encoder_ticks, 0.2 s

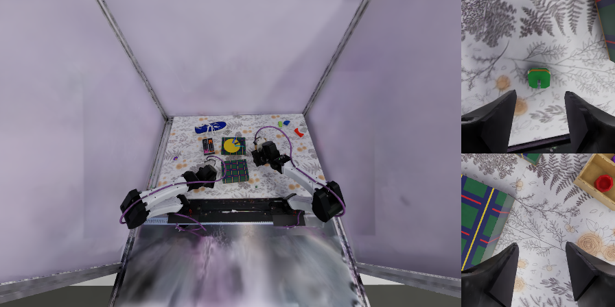R joints 29 70 44 -19 -1 0, 281 -144 114, 61 36 -71, 50 -87 0, 50. L joints -52 58 32 -38 -18 -32, 155 166 58, 50 -14 -85, -27 -96 0, 49. Camera -169 10 958, 50 2 -86, 0 -100 -2
2380,2846,2544,1835,2040,2044,50,1458,2707,2411,1616,1847,1687,49

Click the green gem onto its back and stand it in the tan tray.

2380,2846,2544,1835,2040,2044,50,1458,2706,2410,1618,1840,1686,50
